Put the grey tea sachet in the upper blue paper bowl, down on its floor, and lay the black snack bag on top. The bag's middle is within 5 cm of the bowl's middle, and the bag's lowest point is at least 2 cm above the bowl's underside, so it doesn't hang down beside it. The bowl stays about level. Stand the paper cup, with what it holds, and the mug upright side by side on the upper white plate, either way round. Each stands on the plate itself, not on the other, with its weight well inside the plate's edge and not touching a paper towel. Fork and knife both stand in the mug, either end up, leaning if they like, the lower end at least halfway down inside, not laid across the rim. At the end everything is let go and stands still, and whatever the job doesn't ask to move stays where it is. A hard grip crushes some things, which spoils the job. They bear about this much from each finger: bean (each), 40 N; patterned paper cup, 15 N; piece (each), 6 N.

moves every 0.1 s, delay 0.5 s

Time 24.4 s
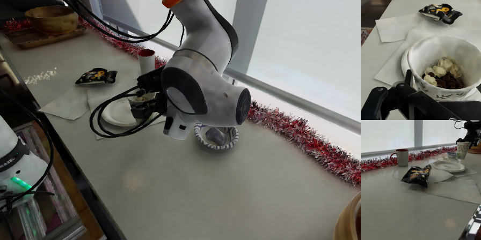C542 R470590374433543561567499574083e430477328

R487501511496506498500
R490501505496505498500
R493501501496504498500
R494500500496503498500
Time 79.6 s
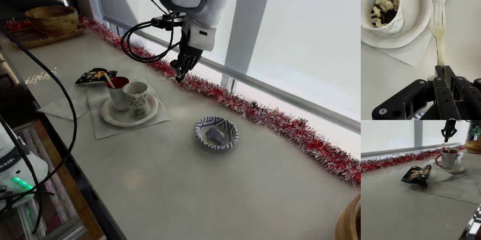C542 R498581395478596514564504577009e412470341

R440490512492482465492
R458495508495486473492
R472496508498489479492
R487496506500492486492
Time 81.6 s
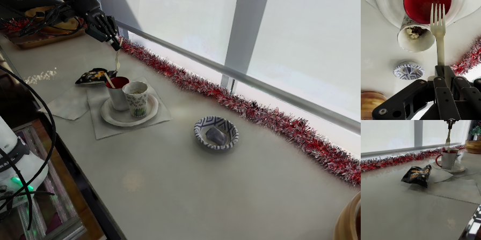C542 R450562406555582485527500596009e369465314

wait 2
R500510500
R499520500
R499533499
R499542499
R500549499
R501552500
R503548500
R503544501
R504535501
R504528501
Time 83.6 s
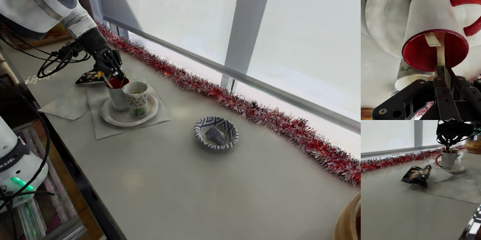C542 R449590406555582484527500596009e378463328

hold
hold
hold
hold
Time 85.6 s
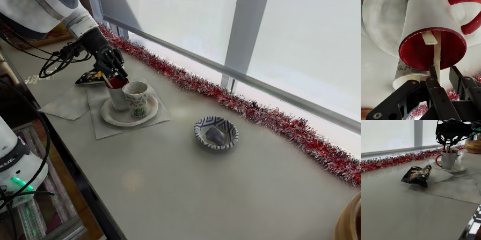C542 R450590406555582485528500596025e378463329

R497489500
R493477501
R484462507500500502500
R474450511500500503500
R455464529503500511500
R441484544505499518500
R431505555506499525500
R429518562505499528500
R430526566504500530500
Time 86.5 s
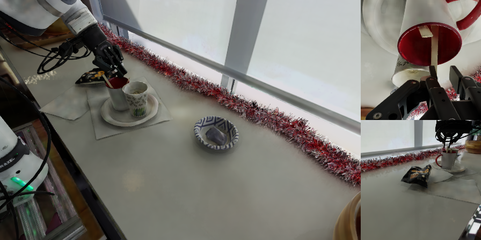C542 R449585408555582485528499596025e377463327

R431529569505499531500
R439528565505499528500
R446525559505499525500
R458520547504499520500
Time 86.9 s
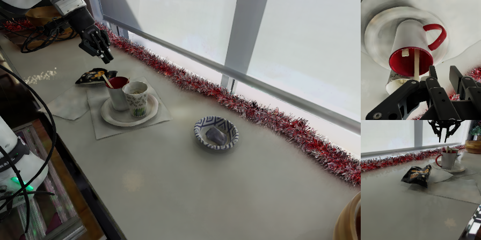C542 R433579420542590492527496596025e375464325

R466515537503499516500
R477508524502500511500
R484504515501500507500
R488501510501500505500
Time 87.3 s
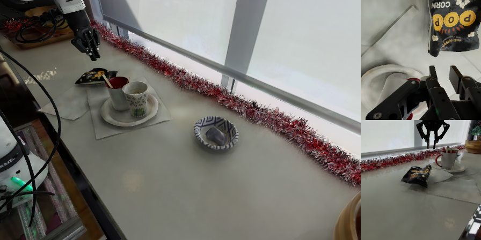C542 R412587439514599498527498596025e384464337

R490500507501500504500
R490500505501500504500
R490500505501499504500
R492500504
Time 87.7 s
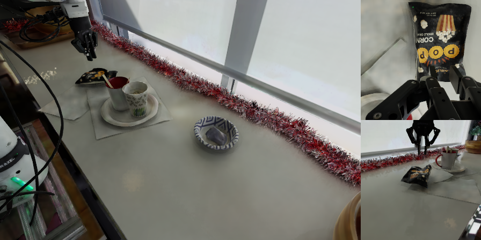C542 R406590447503600500527500596025e388465344

R495500503
R499501502
hold
hold
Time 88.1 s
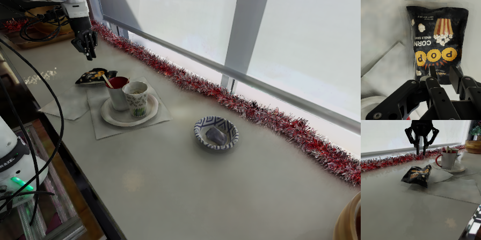C542 R405590447502600500528500596025e388465345

hold
hold
hold
hold
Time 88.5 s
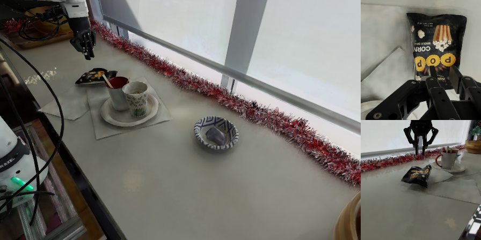C542 R404590448500600500527500596025e388466345

R499509499500501499540
R499519499499501499540
R499533499499501499540
R501544498499502499540
R502550497499502498540
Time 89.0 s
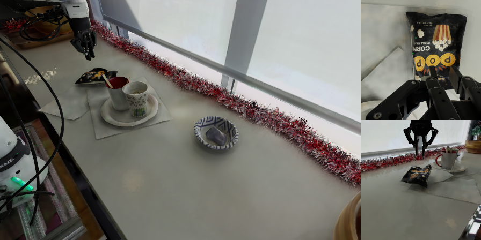C542 R404591448499600500527500596025e389466346

R503552496499502498534
R503546496499502497526
R502538497499502497517
R502529498500502497508
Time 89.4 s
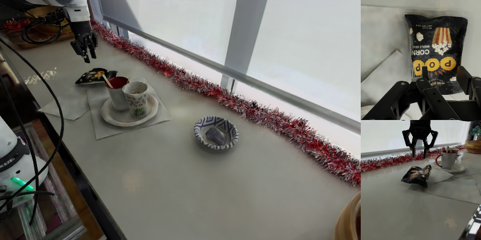C542 R403595449498600501526500596049e390467349

R501523498
R502514498
R502507497
R502502497
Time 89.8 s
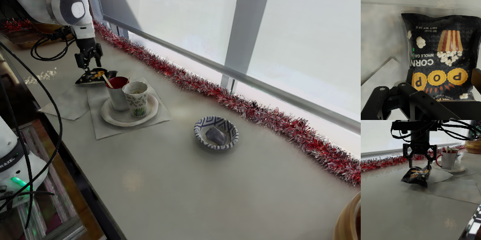C542 R403609449498600500527501596084e395470357

R502500497
R502499497
R502499497
R501499497
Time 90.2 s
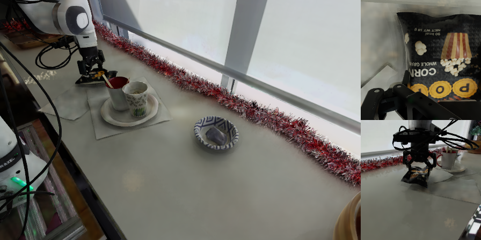C542 R403616449498600500527500596088e397473362

R500499497
R500499497
R500499497
R501498498
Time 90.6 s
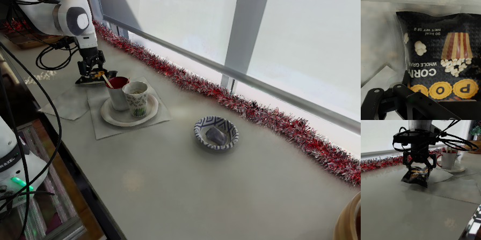C542 R403617449499600500528500596088e398473362

R501498498
R501498499
R500498499
R500498499
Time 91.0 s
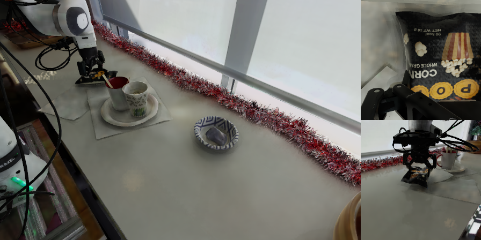C542 R403617449500600500528500596088e397473362

hold
hold
hold
hold
hold
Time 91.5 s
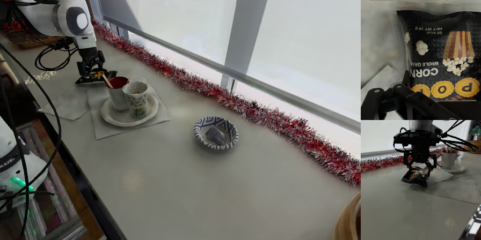C542 R404617448500600500529500596088e397473362

R500501500500499500460
R500501500500499500460
R500501500500499500460
R500500501500499500460
R500500501500499500460
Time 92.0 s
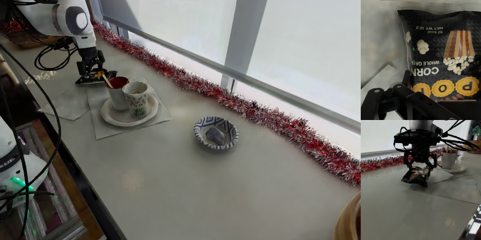C542 R404617448500600500529499596088e397472361

R500500501500500500460
R500500501500500501460
R500500501500500501460
R500500501500500501460
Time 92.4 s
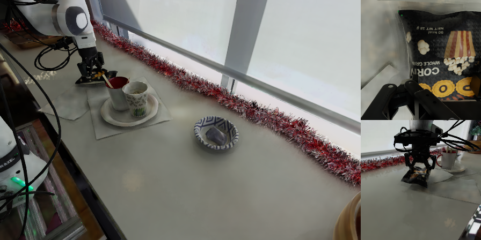C542 R404617448500600500528500596058e397472361

R500500501500500501460
hold
hold
hold
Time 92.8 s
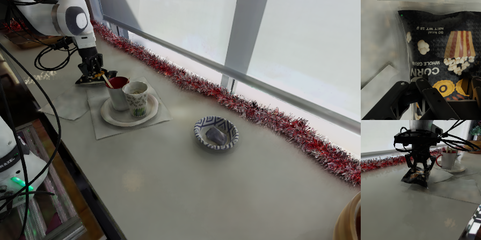C542 R404617448501600500528500596046e397472361

hold
R500488501
R500476501
R501456500
R502440497
R519435487498503499490
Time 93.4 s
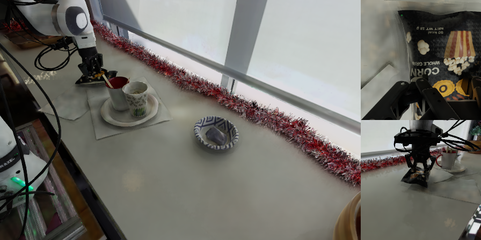C542 R404617448501600500528500596046e397472361

R536436478498506499490
R560452467498509499490
R577468460498512500490
R585481455498513501490
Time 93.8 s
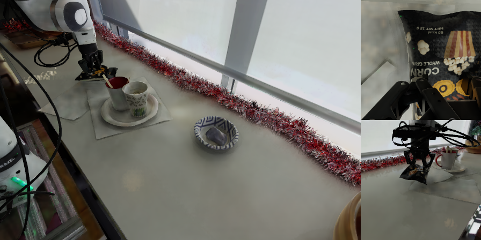C542 R404611450499600502528499596046e395471358

R586488453497514501490
R583490452497514501490
R580490453498514502490
R578489453498514502490
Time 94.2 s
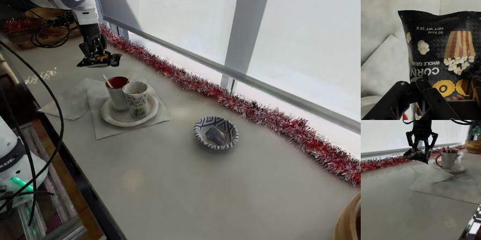C542 R420592445501600502536497593046e392466346

R578489452498514502490
R577491450498514502490
R576494449498514502490
R575499447498514502490
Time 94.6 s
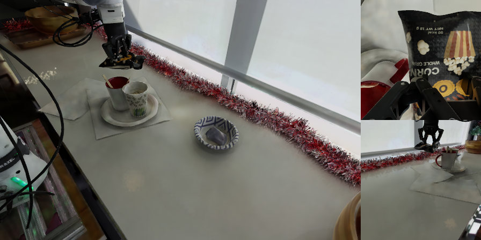C542 R445589433501600502547498588046e394465341

R574504446497514503490
R572508443497514503490
R571511440497514503490
R569514438498514503490
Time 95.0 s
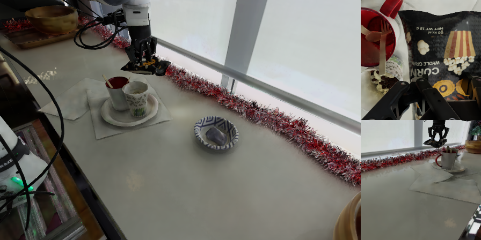C542 R471586418502600502560497580046e397465339

R567515436498514503490
R567516435498514503490
R567516435499514503490
R562520441499512504490
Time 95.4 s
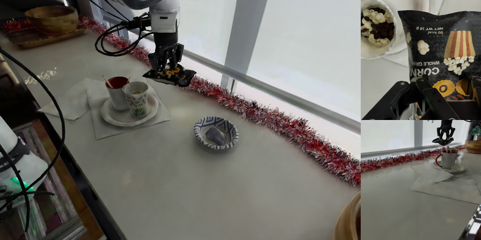C542 R494585400503600502571497570046e403466338

R557524446499511504490
R541532464498508504490
R527539480498505504490
R514537495498502503490
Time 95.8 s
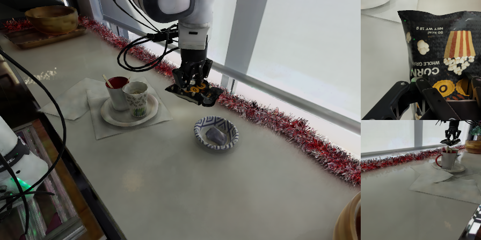C542 R514588379503600501581497559046e412469338

R508532503
R506525504
R505521504
R505515505
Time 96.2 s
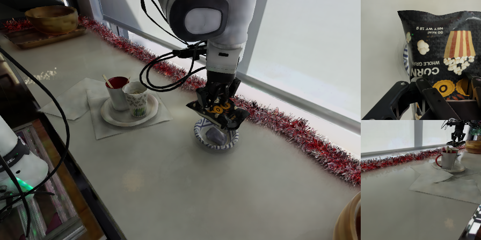C542 R530593361502600501587497549045e423474339

R504511504
R504508504
R504506504
R504506504
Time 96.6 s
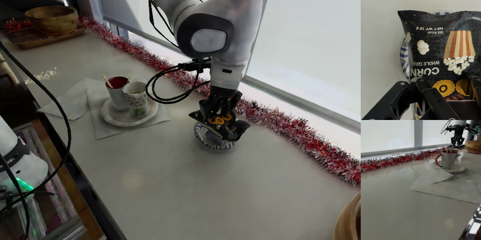C542 R531601360500600500588500548045e428478341

R503506504
R503506504
R502505503
R502503502
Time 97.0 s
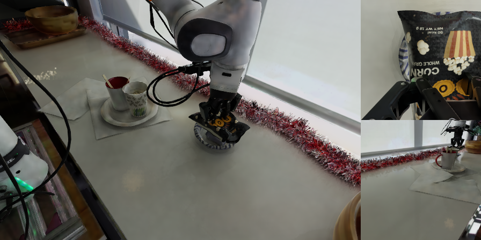C542 R532603360500600500588500548045e429478342

hold
hold
hold
hold
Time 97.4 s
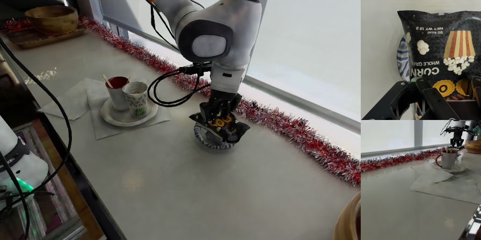C542 R532604361500600500587500549045e430479342

hold
R498499499
R498499499
R498499499
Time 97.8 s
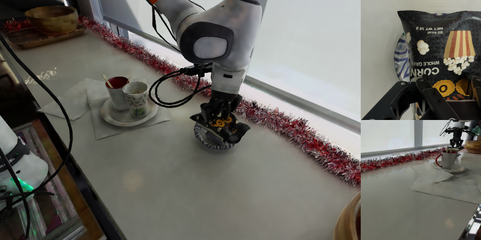C542 R533605361500600500587500549045e431480343

R498499499
R498499499
R498499499500501500540
R498499499500501500540
R498499499500501500540
R498499499500501500535
R498499499500500500527
R498499499500500500518
R498499499500500500510
R498499499
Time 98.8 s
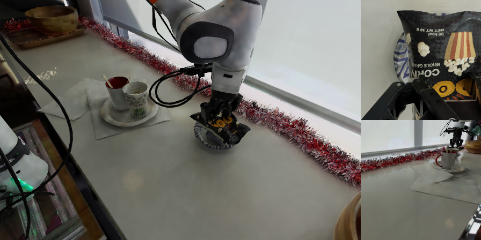C542 R533605361500600500588500548057e431480343

hold
hold
hold
hold
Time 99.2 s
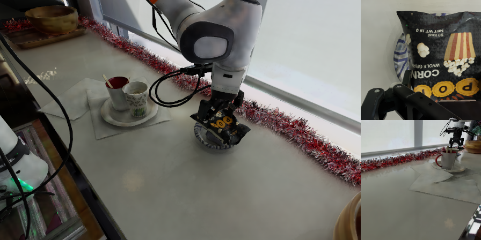C542 R533605361500600500588500548088e431480343

hold
hold
R501489500
R501478500
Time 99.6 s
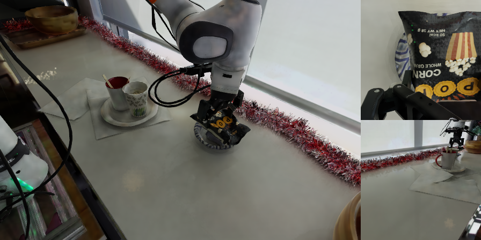C542 R532604361500600500588500548088e430479342

R500457500
R499441500
R498432499
R498429498
R499442496497500502500
R499457496497500502500
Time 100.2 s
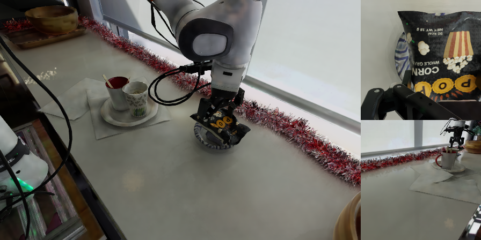C542 R533602361501600501588498548088e429478342

R500477495496500502500
R501491495496499502500
R502499495496499502500
R502501495496499502500
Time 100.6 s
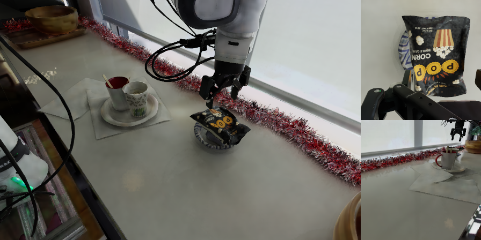C542 R533583362502600503588497548088e422473338

R502501495496499502500
R502501495496499502500
R504500497496500502500
R505500499
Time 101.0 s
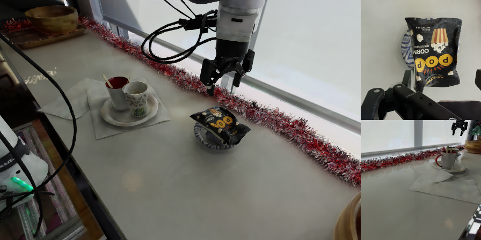C542 R532574362502600504588496548088e418471337

R505501500
R504502500
R502502500
hold
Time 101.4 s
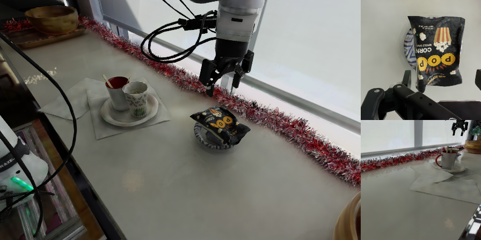C542 R531574361501600501588499548088e419471337

hold
hold
hold
hold
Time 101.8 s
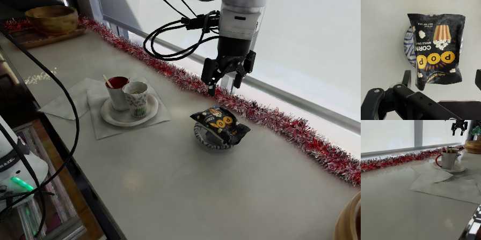C542 R532575361500600500588500548088e420472338

hold
hold
hold
hold
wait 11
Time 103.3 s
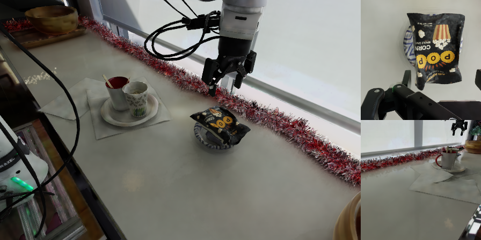C542 R533574361500600500588500548088e420472338

done
